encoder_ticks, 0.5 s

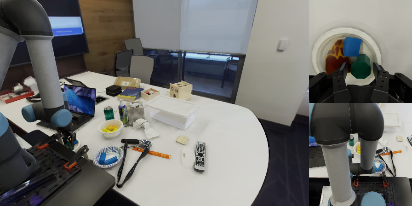R joints -175 -53 149 -181 -90 2, 274 158 45, -10 0 -99, 4 -100 0, 50. Camera -52 -639 641, 75 48 -45, 52 -85 -4
51,1447,3748,-8,1029,2070,50

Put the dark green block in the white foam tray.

49,1452,3748,-12,1029,2074,9
